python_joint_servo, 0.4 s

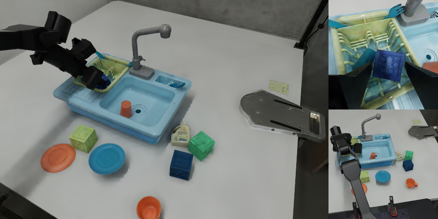R joints 14 157 131 -34 24 25, 620 79 110, 54 -29 -79, -34 -93 10, 62. Camera 204 -360 569, 62 28 -73, 43 -90 2
arm.servo_j([0.238, 2.744, 2.291, -0.597, 0.413, 0.445])
arm.gripper.move(0.062)

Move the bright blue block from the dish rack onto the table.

arm.servo_j([0.233, 2.766, 2.302, -0.583, 0.408, 0.441])
arm.gripper.move(0.063)
